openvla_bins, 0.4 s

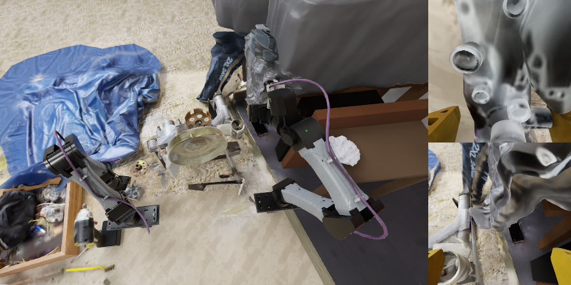R 188 -130 745, -7 -48 88, 99 -11 2, 93. L -458 250 1071, 2 47 88, 16 -87 46, 74. Camera 1107, -2 -47 -88

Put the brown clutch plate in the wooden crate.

128 128 128 128 128 128 255 126 91 121 127 117 109 182
